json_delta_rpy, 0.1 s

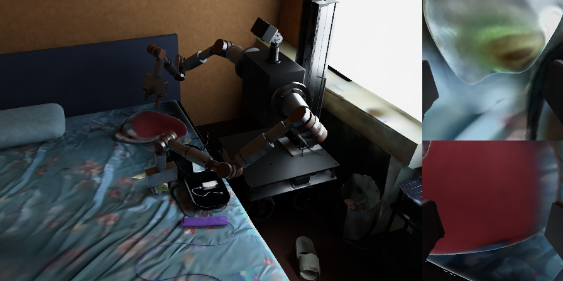R 467 -455 205, 27 2 -96, 59 -79 15, 72. L 565 123 35, 1 -14 -99, -99 -13 1, 72. Camera 821 1538 1290, -28 -78 -56, -94 34 0

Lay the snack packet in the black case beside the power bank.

{"left": {"position": {"x": 0.1, "y": 0.0, "z": -1.4}}}
